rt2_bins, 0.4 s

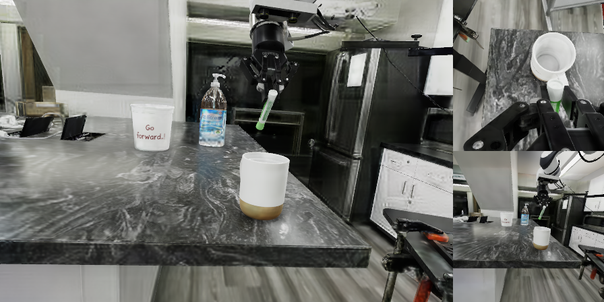R 527 -69 227, -18 49 -85, 93 36 1, 18. Camera 478 532 225, 22 -95 -21, -97 -24 7

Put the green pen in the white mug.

0 110 196 133 188 155 122 255
